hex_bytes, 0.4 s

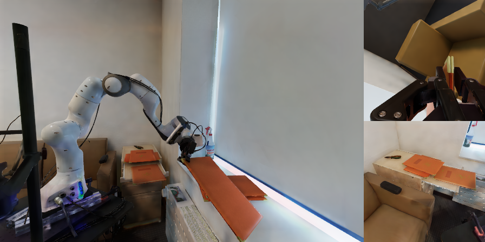R 25 250 637, -6 24 -97, -54 81 24, 16. Camera 546, 0 11 99, 100 -3 0

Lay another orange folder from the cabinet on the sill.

61984395D8ED6C78D0FFD
